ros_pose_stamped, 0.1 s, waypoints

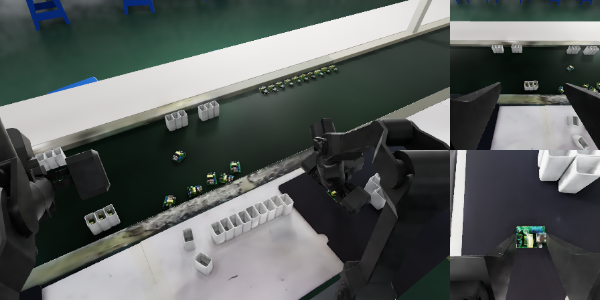R 252 -408 43, -1 -43 -90, -100 -4 3, 39. L 356 199 332, 77 0 -64, 0 -100 -1, 86. Camera -14 82 689, 61 -33 -72, -48 -88 0
right_pose: {position: {x: 0.2521, y: -0.4083, z: 0.0430}, orientation: {x: 0.707, y: -0.673, z: 0.149, w: 0.161}}
right_gripper: {position: 0.0388}
left_pose: {position: {x: 0.3557, y: 0.1993, z: 0.3316}, orientation: {x: -0.906, y: 0.002, z: -0.423, w: 0.003}}
left_gripper: {position: 0.0856}

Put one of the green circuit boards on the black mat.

right_pose: {position: {x: 0.2521, y: -0.4083, z: 0.0326}, orientation: {x: 0.708, y: -0.672, z: 0.145, w: 0.160}}
right_gripper: {position: 0.0339}
left_pose: {position: {x: 0.3557, y: 0.1995, z: 0.3316}, orientation: {x: -0.906, y: 0.002, z: -0.423, w: 0.004}}
